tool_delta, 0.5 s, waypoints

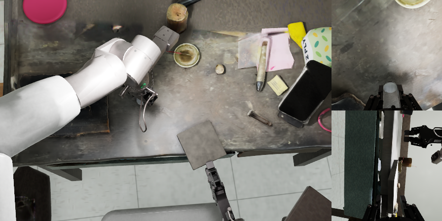R 111 1013 127, -29 20 94, -6 -98 19, 36. L -63 988 304, 1 100 -1, 85 -1 -53, 26. Camera 1023, 0 96 27, 100 0 0

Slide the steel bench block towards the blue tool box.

R493507493516509564519 L500500499501500499493
